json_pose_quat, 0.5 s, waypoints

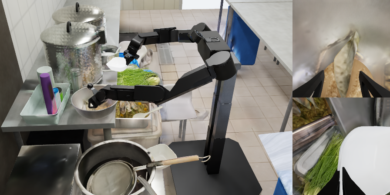R 470 -363 129, 39 0 -92, 80 -49 34, 3. L 705 7 63, 55 -35 -76, -60 -79 -8, 55. Camera 553 1565 1164, -9 -82 -56, -99 11 0
{"right": {"position": [0.470, -0.363, 0.129], "rotation": [0.099, 0.846, 0.495, 0.172], "gripper": 0.003}, "left": {"position": [0.705, 0.007, 0.063], "rotation": [0.076, 0.885, -0.313, 0.336], "gripper": 0.055}}

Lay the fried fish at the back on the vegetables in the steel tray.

{"right": {"gripper": 0.000}, "left": {"position": [0.703, 0.009, 0.021], "rotation": [0.074, 0.889, -0.312, 0.326], "gripper": 0.056}}
